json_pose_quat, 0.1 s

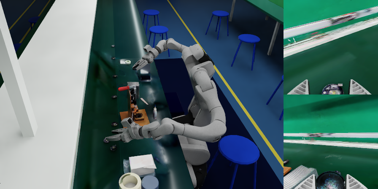R 371 -338 175, 75 59 -29, 55 -81 -22, 39. L 580 317 73, 74 -47 -48, -55 -84 -2, 55. Camera 513 1510 1184, -8 -82 -56, -99 10 0
{"right": {"position": [0.371, -0.338, 0.175], "rotation": [0.259, -0.784, -0.172, -0.537], "gripper": 0.039}, "left": {"position": [0.580, 0.317, 0.073], "rotation": [0.138, 0.824, -0.249, 0.489], "gripper": 0.055}}

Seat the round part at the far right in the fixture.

{"right": {"position": [0.344, -0.265, 0.184], "rotation": [0.299, -0.749, -0.204, -0.555], "gripper": 0.034}, "left": {"position": [0.580, 0.317, 0.074], "rotation": [0.137, 0.824, -0.249, 0.490], "gripper": 0.056}}
